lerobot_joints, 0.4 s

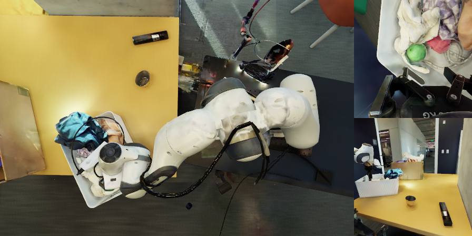R joints 17 43 17 -95 18 156 -144, 634 439 165, 14 45 -88, -37 -81 -46, 88. Camera 392 170 1122, 2 -7 -100, -97 -23 0
{"j1.pos": 17.1, "j2.pos": 43.0, "j3.pos": 17.3, "j4.pos": -94.7, "j5.pos": 18.2, "j6.pos": 155.6, "j7.pos": -143.6, "grip.pos": 100}

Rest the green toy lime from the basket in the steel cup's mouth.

{"j1.pos": 20.0, "j2.pos": 49.1, "j3.pos": 15.3, "j4.pos": -87.9, "j5.pos": 16.8, "j6.pos": 156.7, "j7.pos": -142.0, "grip.pos": 100}
